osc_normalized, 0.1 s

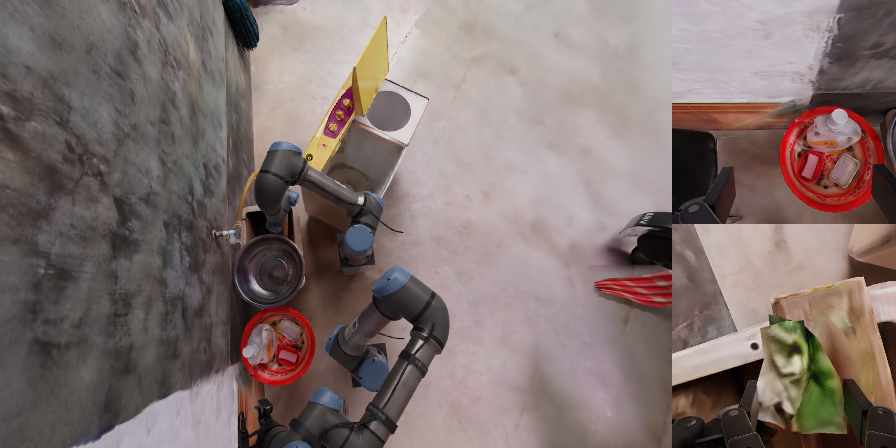R 414 -580 541, 8 0 -100, -95 32 -7, 58. L 375 308 1202, 48 -1 -88, 0 -100 1, 88. Camera 116 -1 2259, -2 -25 -97, -100 10 0

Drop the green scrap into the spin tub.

[0.003, 0.001, 0.017, 0.000, 0.000, 0.000, 0.33, 0.000, 0.000, 0.000, 0.000, 0.000, 0.000, -1.00]
